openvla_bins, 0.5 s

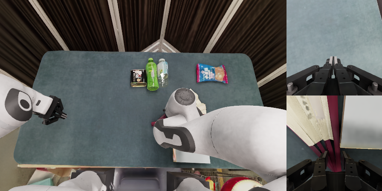R 138 125 820, 0 37 93, 3 93 -37, 28. L -383 97 731, 25 42 87, -27 89 -36, 1. Camera 852, 1 -37 -93

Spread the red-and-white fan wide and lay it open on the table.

129 131 119 128 123 115 85 128 128 128 128 128 128 1
